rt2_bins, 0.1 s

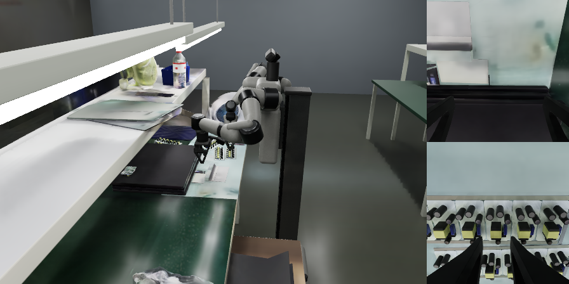R 208 -274 39, 0 -1 -100, -7 100 -1, 27. L 298 175 156, -3 -4 -100, 0 100 -4, 89. Camera 30 1851 855, 12 -93 -34, -99 -13 0

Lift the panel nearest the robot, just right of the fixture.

0 128 128 126 128 128 128 177 128 128 128 128 128 128 3
